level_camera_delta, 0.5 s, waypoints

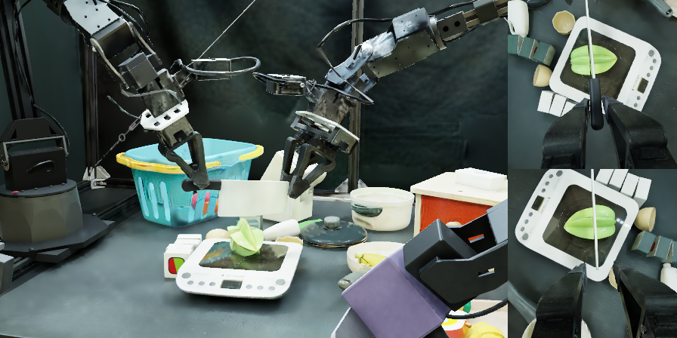R 53 211 893, -55 81 -17, -30 0 95, 26. L -74 188 847, 50 85 16, 29 1 -96, 11. Camera 334, 0 20 98, 100 0 0

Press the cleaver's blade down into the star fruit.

R494509497500500499493 L500505500500499500489
